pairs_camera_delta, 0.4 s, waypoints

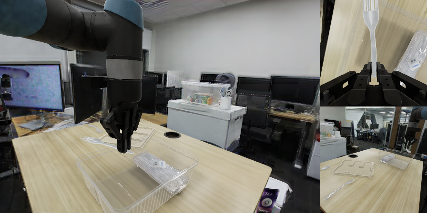R -86 89 379, -5 97 22, 42 -18 89, 9. Camera 340, 5 -97 -22

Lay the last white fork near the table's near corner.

position x=-45 y=-4 z=+115 rotation rx=+1.6 ry=-28.8 rz=-6.6 grip=-9
